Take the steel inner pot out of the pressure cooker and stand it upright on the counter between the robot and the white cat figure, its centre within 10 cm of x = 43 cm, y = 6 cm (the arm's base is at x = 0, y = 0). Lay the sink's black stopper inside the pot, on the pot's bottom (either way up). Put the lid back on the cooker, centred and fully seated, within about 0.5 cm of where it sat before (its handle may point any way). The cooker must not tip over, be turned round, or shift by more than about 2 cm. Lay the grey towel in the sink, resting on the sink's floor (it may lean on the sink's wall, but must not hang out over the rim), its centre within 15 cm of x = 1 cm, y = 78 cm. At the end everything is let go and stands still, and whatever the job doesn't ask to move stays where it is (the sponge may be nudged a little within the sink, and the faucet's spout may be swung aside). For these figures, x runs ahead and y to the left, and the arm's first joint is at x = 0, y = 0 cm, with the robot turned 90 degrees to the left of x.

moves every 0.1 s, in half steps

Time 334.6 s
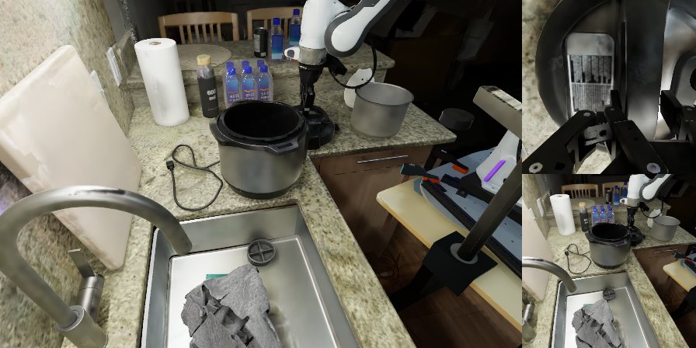C540 R538619478499600500504500400034e631487443

R504498499500500498461
R506498499500500498470
R506498499500500498470
R506498499500500498470
R506498499
R506498499
R506498499
R506498499
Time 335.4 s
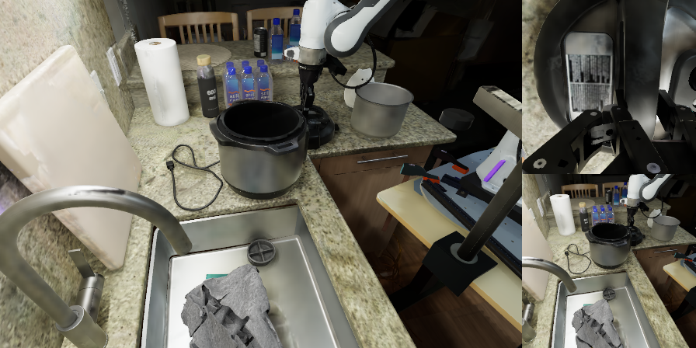C540 R538619478500600500504500400030e631487443

R506474499
R504450499
R502414500500494498490
R498378499500488502490
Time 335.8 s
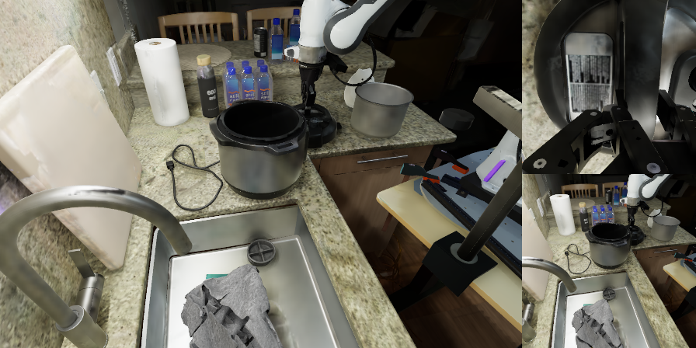C540 R540616477503600499505499400030e631485442

R492338500501478504490
R492360502501482506490
R496348501501476506490
R497342497501472506490
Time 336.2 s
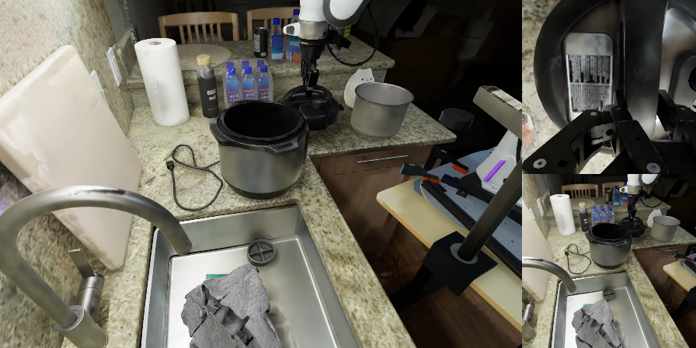C540 R539601478504600499512499401030e635480437

R497326497499468506490
R487314487502462508490
R487356489502470508490
R480356478502468508490
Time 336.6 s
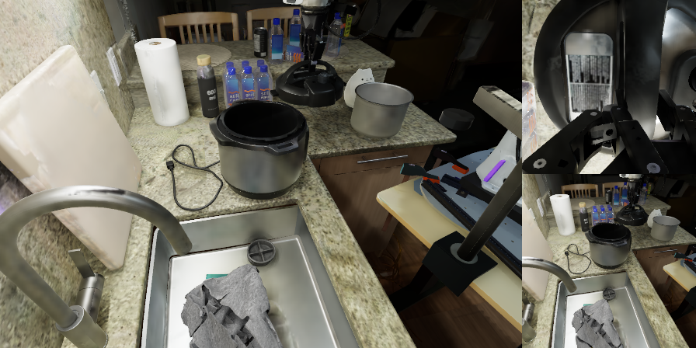C540 R539580477504600500527499404030e640474429

R472374459499464506490
R460374444499458506490
R450390434500458508490
R444406429500458508490
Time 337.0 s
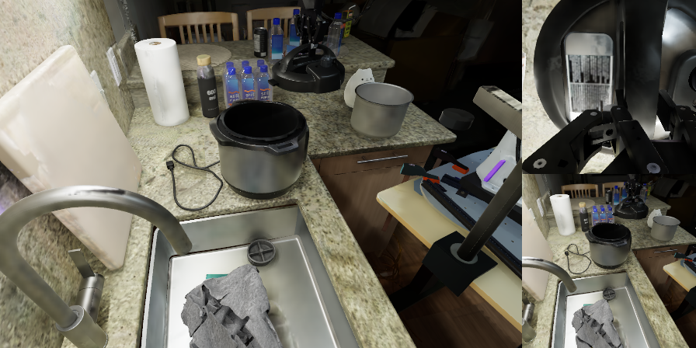C540 R535565468504600500546498411030e640471424

R441428425498460509490
R441442423498462509490
R437454424498466509490
R435462423498466509490
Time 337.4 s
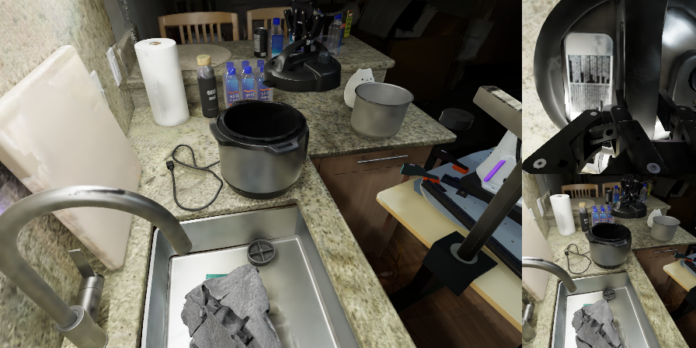C540 R528560456504600501560498420030e639471421

R433468423498466509490
R429472426498466509490
R428474431500466508490
R427474433499466506490
